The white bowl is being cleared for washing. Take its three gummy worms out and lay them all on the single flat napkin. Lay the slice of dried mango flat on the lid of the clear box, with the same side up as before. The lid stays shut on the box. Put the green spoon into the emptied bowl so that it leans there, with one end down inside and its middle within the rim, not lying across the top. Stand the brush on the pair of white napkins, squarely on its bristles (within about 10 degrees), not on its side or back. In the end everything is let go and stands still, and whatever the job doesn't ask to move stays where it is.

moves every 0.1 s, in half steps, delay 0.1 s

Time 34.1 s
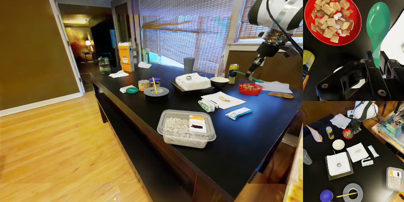C526 R630554420478594525428502430016e628407333

R462502569513502514490
R462502574513504514490
R457502585516504515490
R466502568513504514490
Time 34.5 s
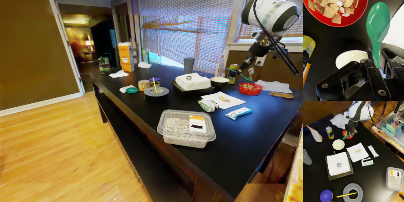C526 R624554431473591531427502432016e628410338

R465504570513504514490
R465504575513504514490
R457502585516504515490
R464502568514502511490
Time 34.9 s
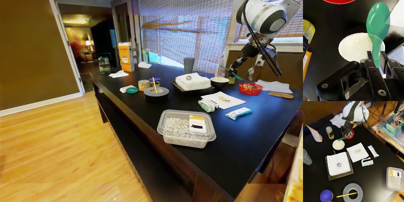C526 R619553441468587537425501434016e628413343

R462502569515504513490
R461502575515504513490
R457500585516506515490
R466502568514504511490
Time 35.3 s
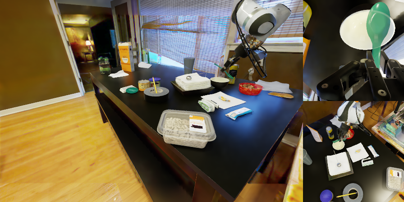C526 R613553451464583543423500436016e629417349

R471528559511504510490
R477550549511502508490
R483550537510502506490
R490556525506502504490
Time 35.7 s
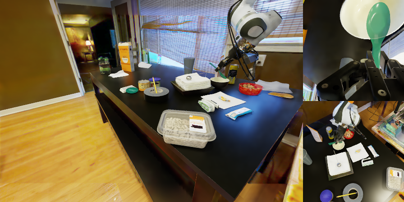C526 R608555459461578548422499438016e629422354

R494554516
R496548511
R497532508
R498528505
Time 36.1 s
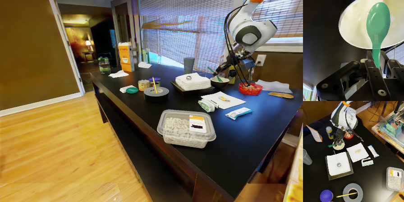C526 R607563461460577549422498438016e631428359

R498524505
R499522503
R499518503
R500520500
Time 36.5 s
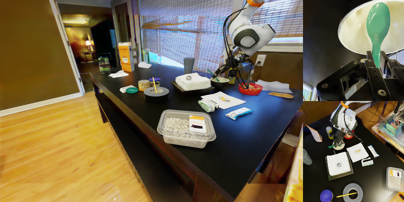C526 R607566462459577549422498438016e631430361

R500520500
R500516500
R500516500
R500514500
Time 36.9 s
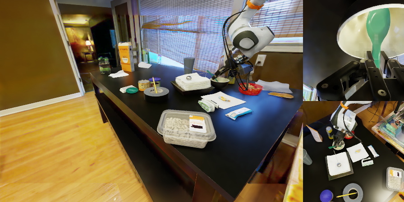C526 R607568462459577549422498438016e631432362

R502512499
R502508499
R502506499
R502504499
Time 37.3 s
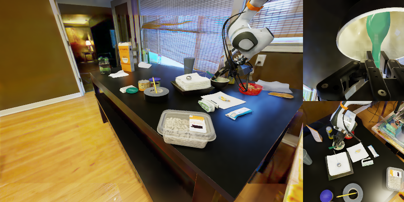C526 R607570462459577549422498438016e631433363

R502504499
R502504499
R502504499
hold
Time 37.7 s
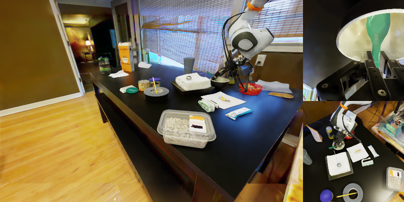C526 R607570462460577550422499438016e631433363

hold
hold
hold
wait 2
R497500499500500500514
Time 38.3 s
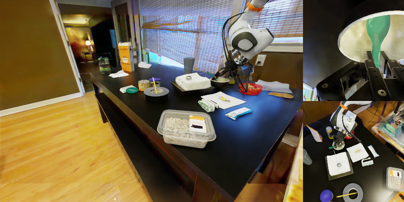C526 R608570462460577550421500438016e631433363

R497500499500500500510
R499498498500500500510
hold
hold
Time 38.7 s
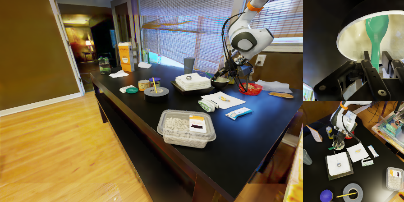C526 R607570462460577550421500438026e631433363

hold
R506480490
R514464482
R517442465496500502500
R518424445493500503500
R501428415481504507504
